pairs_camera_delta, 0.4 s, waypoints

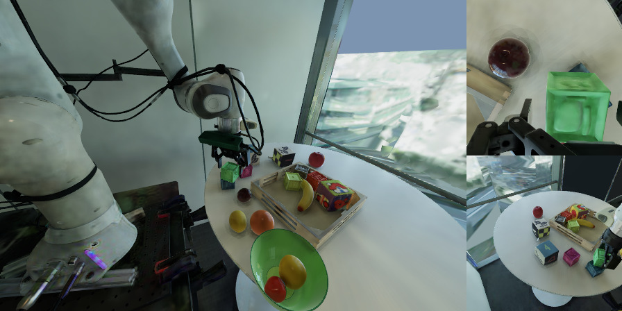R -13 59 599, -2 88 48, -90 -22 38, 88. Camera 427, 2 -88 -48

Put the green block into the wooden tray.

position x=-1 y=+0 z=+0 rotation rx=+0.2 ry=+0.1 rz=+0.3 grip=-40
